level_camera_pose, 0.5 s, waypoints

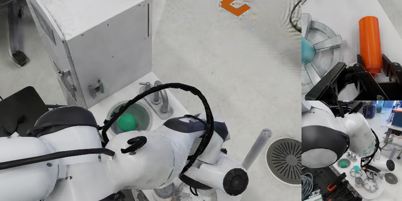R 160 1106 458, -12 82 56, 98 0 22, 35. Camera 1124, 0 86 51, 100 0 0
R540776365488582556598500522035

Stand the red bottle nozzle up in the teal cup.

R536749370487582556598500522000
